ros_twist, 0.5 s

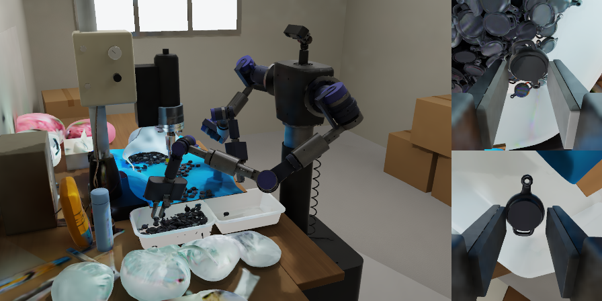R 285 86 165, 0 40 -91, -71 -64 -28, 25. L 699 210 121, 30 -17 -94, 95 20 26, 25. Camera 935 1678 930, -32 -88 -34, -94 34 0

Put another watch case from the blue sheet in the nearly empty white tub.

right_twist: {linear: {x: 0.014, y: 0.218, z: -0.168}, angular: {x: 0.20, y: 0.03, z: -0.28}}
right_gripper: {position: 0.014}
left_twist: {linear: {x: 0.000, y: 0.000, z: 0.000}, angular: {x: 0.00, y: 0.00, z: 0.00}}
left_gripper: {position: 0.015}
